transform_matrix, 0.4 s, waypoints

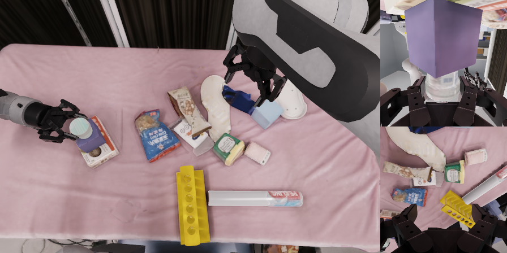R 475 -105 304, -24 20 -95, -66 -76 1, 85. L 409 349 152, -25 -97 9, 97 -25 0, 52. Camera 164 4 845, 36 2 -93, 7 -100 1
right matrix: 0.716 -0.656 -0.239 0.475 -0.625 -0.755 0.199 -0.105 -0.311 0.007 -0.950 0.304; gripper: 0.085
left matrix: -0.026 0.969 -0.246 0.409 -0.082 -0.248 -0.965 0.349 -0.996 -0.005 0.085 0.152; gripper: 0.052

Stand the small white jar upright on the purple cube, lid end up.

right matrix: 0.716 -0.656 -0.238 0.476 -0.625 -0.755 0.199 -0.105 -0.311 0.006 -0.950 0.304
left matrix: -0.028 0.969 -0.246 0.407 -0.084 -0.248 -0.965 0.348 -0.996 -0.006 0.088 0.152; gripper: 0.012
